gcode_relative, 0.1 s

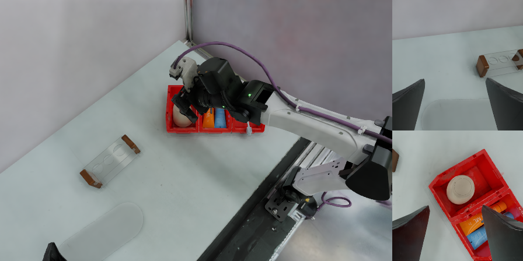R 415 -244 207, 80 13 -58, 22 -97 8, 74. L 353 279 259, 98 -19 -8, -19 -98 3, 87. Camera 153 -18 764, 29 -28 -91, -72 -70 -1

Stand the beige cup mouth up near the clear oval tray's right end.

T1 G91 G1 X7.7 Y-0.3 Z-8.3 A0.1 B3.5 C-0.8 S73.8
